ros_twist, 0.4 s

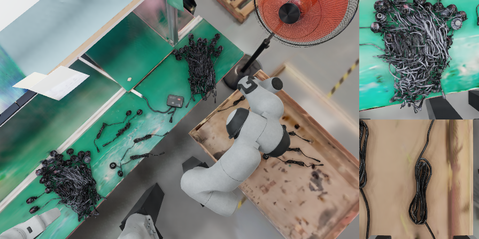R 230 -822 136, 14 2 -99, 98 11 14, 47. L 307 397 453, 4 -3 -100, 0 -100 3, 78. Camera 226 -239 1246, 13 -10 -99, -59 -81 0

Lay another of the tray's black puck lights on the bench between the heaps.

right_twist: {linear: {x: 0.002, y: 0.058, z: -0.066}, angular: {x: -0.01, y: -0.02, z: -0.15}}
right_gripper: {position: 0.048}
left_twist: {linear: {x: 0.000, y: 0.000, z: 0.000}, angular: {x: 0.00, y: 0.00, z: 0.00}}
left_gripper: {position: 0.078}
